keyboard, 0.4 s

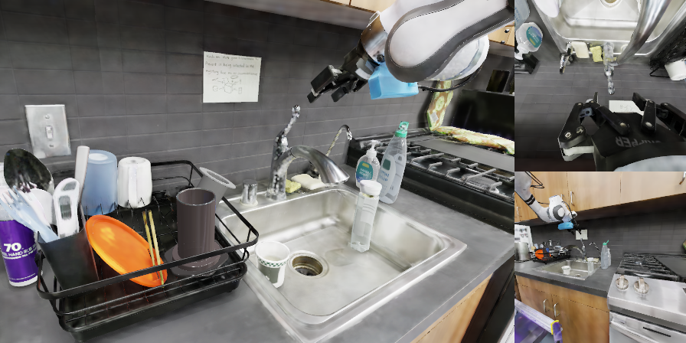R 163 92 735, -42 69 58, -80 1 -59, 81. Camera 405, 3 37 93, 100 -9 0

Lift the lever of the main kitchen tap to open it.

> f1 w1 z8
